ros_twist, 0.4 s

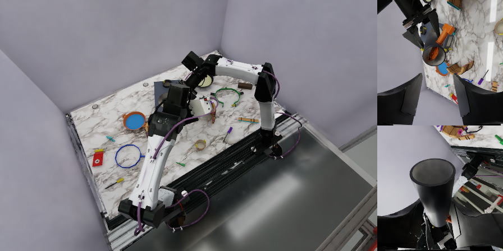R 312 54 266, -12 86 -50, -68 -43 -59, 50. L 227 109 339, 54 -54 -64, -74 6 -67, 63. Camera -183 311 940, 45 -29 -85, -54 -84 0

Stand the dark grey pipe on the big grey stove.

right_twist: {linear: {x: 0.081, y: -0.024, z: 0.012}, angular: {x: 0.08, y: -0.65, z: 0.08}}
right_gripper: {position: 0.038}
left_twist: {linear: {x: 0.008, y: -0.001, z: -0.004}, angular: {x: -0.01, y: 0.01, z: 0.00}}
left_gripper: {position: 0.064}
